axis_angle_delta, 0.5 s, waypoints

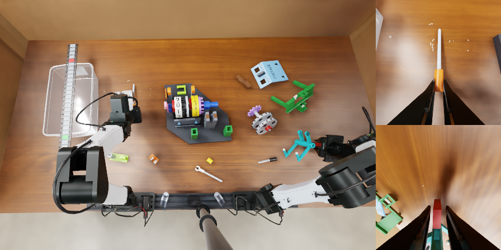R 213 -514 28, 39 13 -91, -92 9 -38, 30. L 373 260 35, 60 5 -80, 8 -100 0, 16. Camera 29 18 894, 30 0 -95, -1 -100 -1

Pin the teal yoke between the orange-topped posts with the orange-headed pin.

right position: 0.0 0.0 0.2; rotation: -0.47 -0.36 -0.80 0.4; gripper: 0.0
left position: -0.1 0.0 0.0; rotation: 0.22 0.83 -0.52 0.5; gripper: 0.0
